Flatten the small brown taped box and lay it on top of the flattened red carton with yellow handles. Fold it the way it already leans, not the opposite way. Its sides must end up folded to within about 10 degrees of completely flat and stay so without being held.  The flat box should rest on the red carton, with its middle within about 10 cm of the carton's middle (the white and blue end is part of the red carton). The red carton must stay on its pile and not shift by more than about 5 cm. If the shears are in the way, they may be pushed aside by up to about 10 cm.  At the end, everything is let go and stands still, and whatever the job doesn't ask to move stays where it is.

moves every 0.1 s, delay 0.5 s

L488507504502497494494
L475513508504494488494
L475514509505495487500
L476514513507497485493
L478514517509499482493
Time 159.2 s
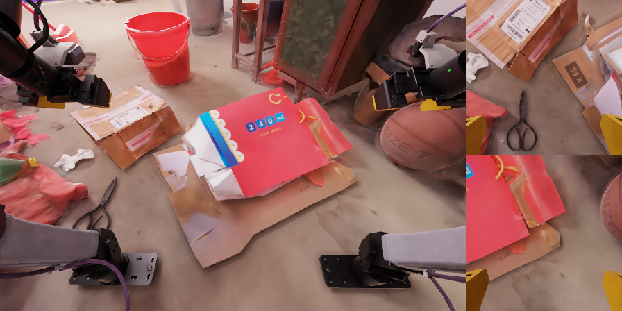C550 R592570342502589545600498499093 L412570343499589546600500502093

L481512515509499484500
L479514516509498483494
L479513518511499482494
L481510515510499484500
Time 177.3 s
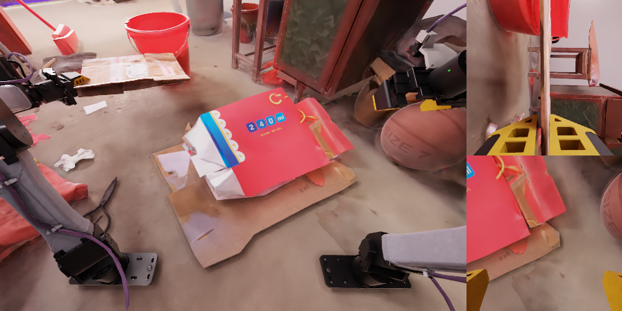C550 R592570342502589545600498499093 L378587400553515583510401512004

L528483486506500504496
L529484484506499504496
L535486480506499504496
L528484485506500504496
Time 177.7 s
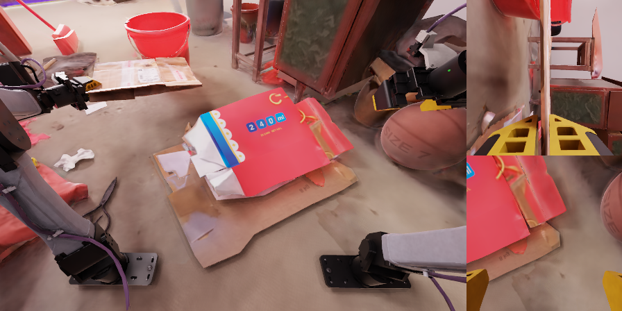C550 R592570342502589545600498499093 L389586395555515582511401511004

L527483486507500504496
L527486485507499504496
L535489480506499503496
L527487485506499503496
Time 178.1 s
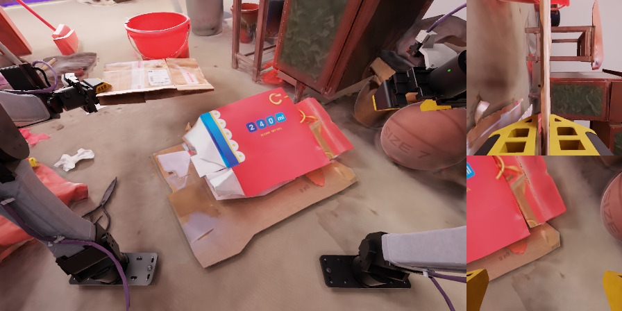C550 R592570342502589545600498499093 L400585390558515580512401509004

L526485486507499504496
L526486485507498504496
L533489481506499503496
L526488486505499502496
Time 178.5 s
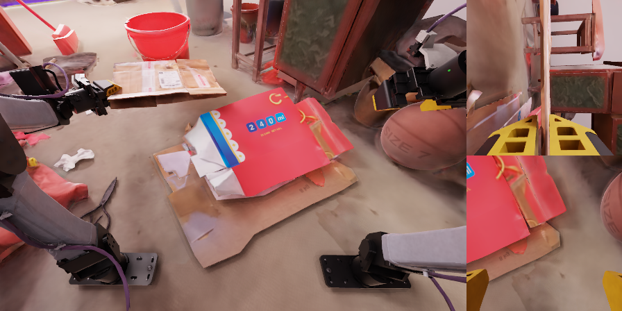C550 R592570342502589545600498499093 L411584386560514579514401507004

L524487487507500503496
L525489486508500504496
L533491481508501504496
L525489485507501503496
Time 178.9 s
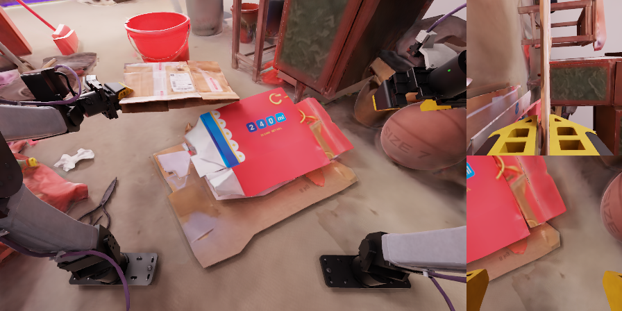C550 R592570342502589545600498499093 L422584381562514578516401505004

L524487486508501503496
L525488486509501503496
L533491482509502504496
L525490486509501503496
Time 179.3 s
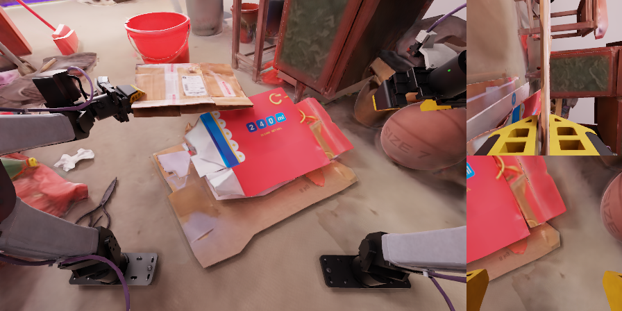C550 R592570342502589545600498499093 L433583376564514575518402503004

L523488487509500503496
L524488487510500504496
L532489483510502504496
L524489486510501503496
